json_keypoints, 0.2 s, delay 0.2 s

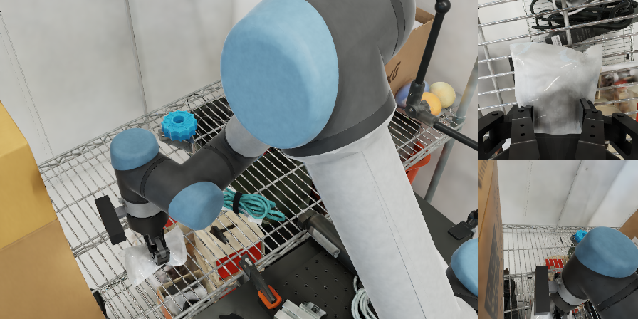R 494 233 38, 0 0 -100, 97 -22 0, 40. Camera -61 483 897, 53 -45 -72, -65 -76 0
{"arm": {"points": [493.7, 232.9, 157.9, 464.6, 239.2, 37.9, 523.0, 225.8, 38.0]}}

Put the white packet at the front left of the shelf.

{"arm": {"points": [494.7, 232.9, 140.7, 481.4, 235.7, 20.7, 508.7, 229.4, 20.8]}}
